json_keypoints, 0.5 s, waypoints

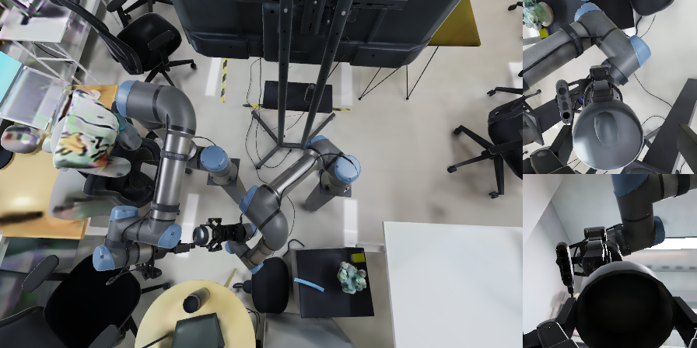R -349 301 1056, -18 59 78, 98 14 12, 80. L -384 342 1085, 19 -53 -83, 3 85 -53, 88. Camera -348 -3 2055, 28 8 -96, 10 -99 -5
{"right": {"points": [-326.9, 229.7, 961.6, -397.5, 294.1, 1049.7, -299.6, 307.6, 1061.9]}, "left": {"points": [-406.5, 405.1, 1184.7, -382.5, 387.1, 1056.7, -385.9, 296.1, 1114.0]}}

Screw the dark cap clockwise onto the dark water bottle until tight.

{"right": {"points": [-327.0, 229.7, 961.4, -385.1, 295.8, 1051.1, -311.8, 305.9, 1060.2]}, "left": {"points": [-378.8, 406.4, 1195.0, -359.1, 377.3, 1068.3, -355.3, 292.4, 1134.0]}}
